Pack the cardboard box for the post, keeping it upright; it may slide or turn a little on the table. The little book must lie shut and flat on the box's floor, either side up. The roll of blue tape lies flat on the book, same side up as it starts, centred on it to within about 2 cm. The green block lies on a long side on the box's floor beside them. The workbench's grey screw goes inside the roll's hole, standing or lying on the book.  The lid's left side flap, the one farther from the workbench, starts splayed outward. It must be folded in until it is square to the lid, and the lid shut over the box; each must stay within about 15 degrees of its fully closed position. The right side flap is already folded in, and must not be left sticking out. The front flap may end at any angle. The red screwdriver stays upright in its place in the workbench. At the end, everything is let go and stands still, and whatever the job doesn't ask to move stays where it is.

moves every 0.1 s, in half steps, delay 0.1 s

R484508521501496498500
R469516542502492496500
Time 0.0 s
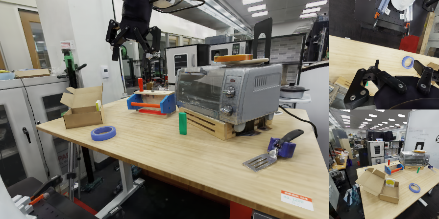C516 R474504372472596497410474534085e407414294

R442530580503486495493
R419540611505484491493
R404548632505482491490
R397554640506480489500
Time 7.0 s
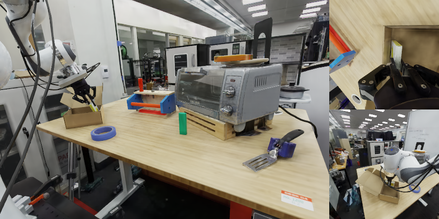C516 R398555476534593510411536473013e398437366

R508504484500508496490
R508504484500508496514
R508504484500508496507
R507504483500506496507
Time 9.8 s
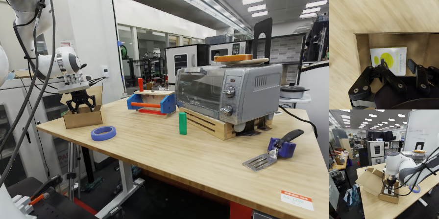C516 R389567469509600501403509476061e402439369

R486512509500496509500
R488512510500496509500
R493512510498498508500
R498510508
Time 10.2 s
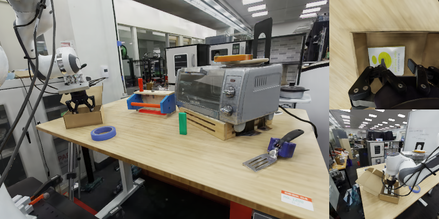C516 R387568469506600501404506474061e403440370

R498506508
R496502507
R495500504
hold
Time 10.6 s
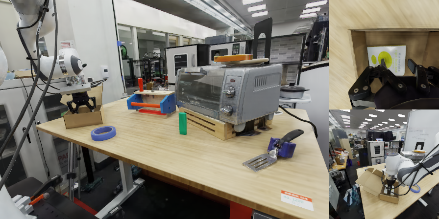C516 R387569471505600501404505474061e403441371

hold
R502498496
R503498495
R503498495
R503498495
R503498495
R503498495
R503498495
R503498495
R502498496
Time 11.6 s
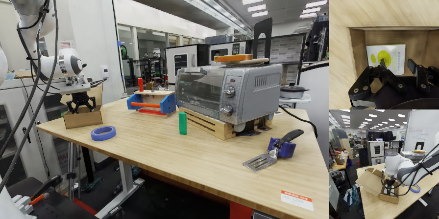C516 R387569471504600501404505474061e403441371

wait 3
R501468498
R501440498
R501390498
R502348496501502498500
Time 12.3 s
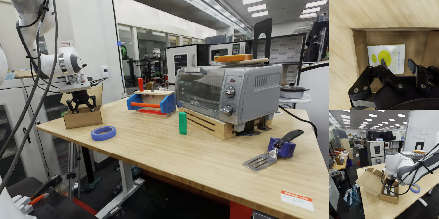C516 R387564471505600500403505475061e404438368

R537352477502522501500
R569374455502540501500
R605426433502560501500
R629470418502572501500
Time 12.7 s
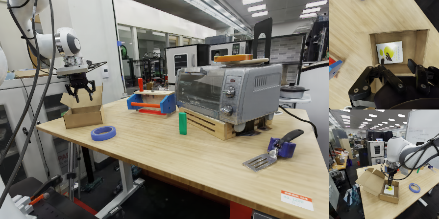C516 R393545470505600501401505486061e405431361

R637496411502578501500
R634506412504580502500
R629504416506580501495
R626502419509580500495
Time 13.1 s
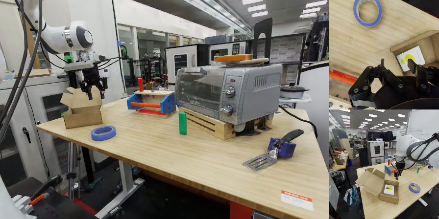C516 R417543457505600497404505528060e410425352

R623500420509580500495
R622498422509582500500
R623498424509582500500
R625498425509582500500
